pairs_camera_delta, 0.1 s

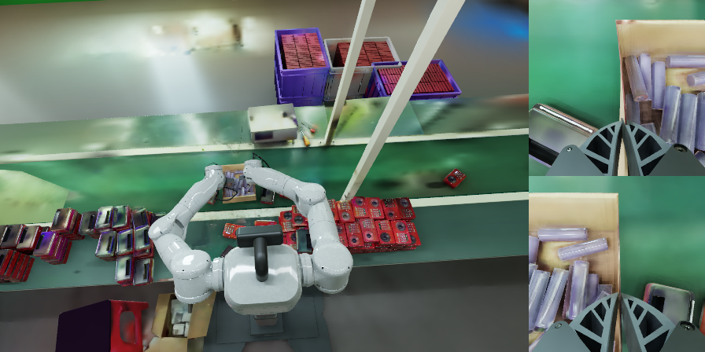R -53 26 1484, -2 15 99, 100 -6 3, 2. L -227 39 1481, -3 13 99, 99 -10 4, 8. Camera 1378, -2 -52 -85

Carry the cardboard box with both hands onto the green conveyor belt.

R: position x=+0 y=+4 z=+7 rotation rx=+0.0 ry=+0.0 rz=-0.1 grip=-2 | L: position x=-2 y=+2 z=+6 rotation rx=+0.2 ry=-0.4 rz=-0.1 grip=-7
